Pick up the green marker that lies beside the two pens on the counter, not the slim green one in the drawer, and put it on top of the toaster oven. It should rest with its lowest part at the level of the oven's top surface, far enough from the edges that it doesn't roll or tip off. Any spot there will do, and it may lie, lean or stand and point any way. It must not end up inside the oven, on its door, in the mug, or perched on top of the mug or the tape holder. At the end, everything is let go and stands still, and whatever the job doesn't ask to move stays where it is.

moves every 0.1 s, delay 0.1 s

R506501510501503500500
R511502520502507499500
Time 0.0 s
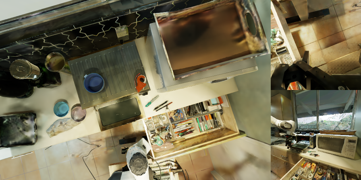C587 R496693161491596472401494510088e520589068

R521503538505513498500
R529505553506518498500
R536506566507522497495
R541507574507524496500
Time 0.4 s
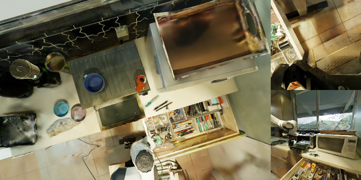C587 R502694170489597478402494520087e521589072

R543508579507525496489
R543509581508526496493
R543510582508526495488
R542511582508527496493
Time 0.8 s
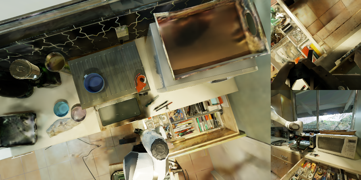C587 R514696191488599490410493543075e521591084

R541512580507526496486
R540513578507526496491
R536514573507524497492
R533515567507522497500
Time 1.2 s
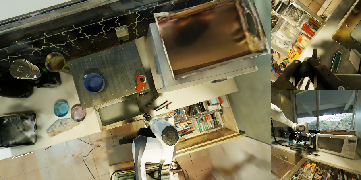C587 R527699213490600501423492564061e522596098

R527515558505517498500
R523515550504513499500
R518513541502508500500
R514512534501505501500
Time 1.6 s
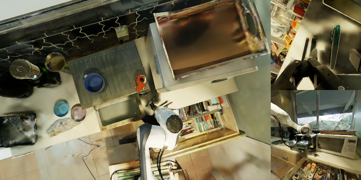C587 R535704227494600507434491574061e523601109

R509508524501504501500
R504504515
R501500509
R500498505
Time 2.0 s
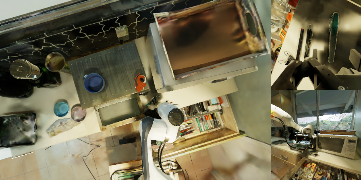C587 R538707233494600508435490576061e524605115

R499497504
R499498502
hold
hold
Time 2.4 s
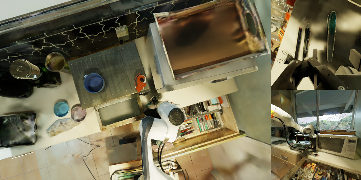C587 R538706234494599508436489576061e524606115

hold
hold
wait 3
R496510502499500500491
R493520505500500500491
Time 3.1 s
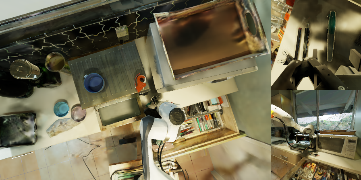C587 R538706235493599508437489577059e524606116

R491531507500500500486
R491537509501500500492
R493538511502500499493
R495536510
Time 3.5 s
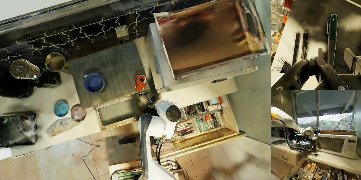C587 R536714235493600506437491577043e523608119

R496531509
R496527508
R497522507
R497519507
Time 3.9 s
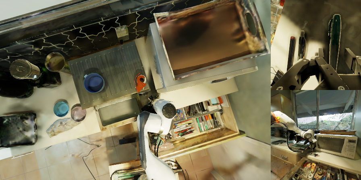C587 R535724236493600506437491577042e523612123

R497515506
R497512506
R497508505
R497504505
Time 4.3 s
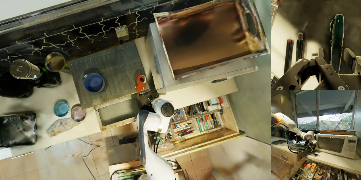C587 R535728237493600506437491577042e523614125

R498502505
R498501505
R498501505502500500460
R498501505502500500460
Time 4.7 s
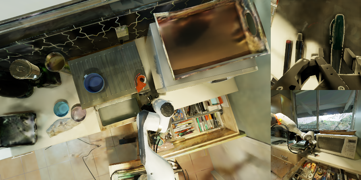C587 R535729237493600506437491577041e523614125

R498501504502500500461
R499501502502500500470
R500502500501500500479
R500502498500500500482
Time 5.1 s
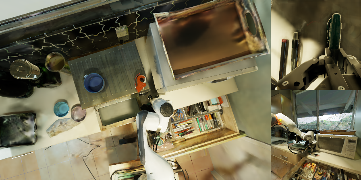C587 R534729238494599508437490577018e522614125

R501502497500500500482
R501502497500500500482
R501502497
R501502497
R500502497
R500502497
R500502497
R500502497
R500502497
R502489495
R503476494
R503455490
R501434487
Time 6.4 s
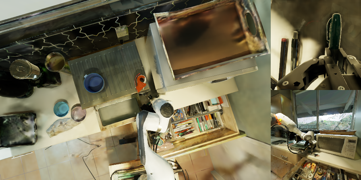C587 R534728239494599509437489577018e523613124

R497417481499499501490
R497432482
R496430479499500500490
R492431478500500501490
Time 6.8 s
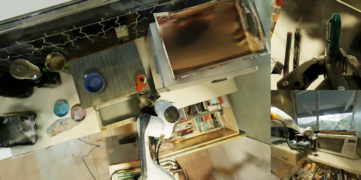C587 R533710238491599511437486577018e523607117

R488425477501500501490
R482418478502500502490
R477414478502500503490
R472415480503499503490
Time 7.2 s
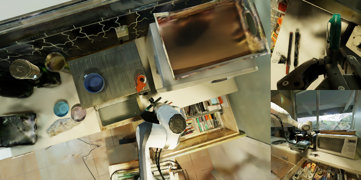C587 R530691235489598515438482576018e523601108

R468417482503499504490
R463420488503500504490
R459423492503500504490
R453427499503500505490
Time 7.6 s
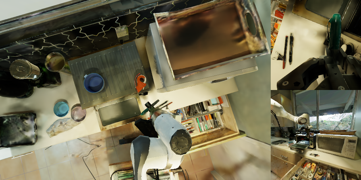C587 R521668232486597520438475575018e521596099

R449430504503500505490
R445438512502500505490
R442444518502500505490
R446457524502500504490
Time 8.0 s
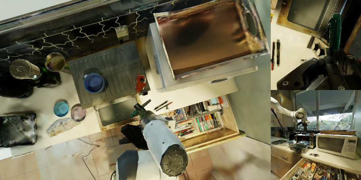C587 R505650233481595526440468573018e519595096

R451470528501500503490
R456480530501500503490
R470487524
R473492526
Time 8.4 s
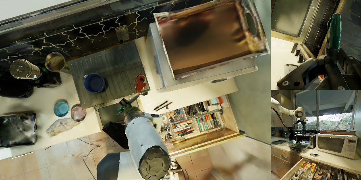C587 R490642240477593529441463572018e517597102

R473495530500500502490
R471496532
R472503535
R474509538
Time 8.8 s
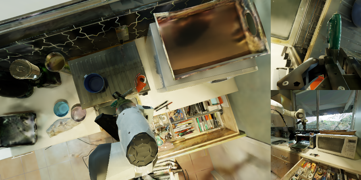C587 R483643248476592531442461571018e514602110

R482508530
R492514529
R500517527
R504518525
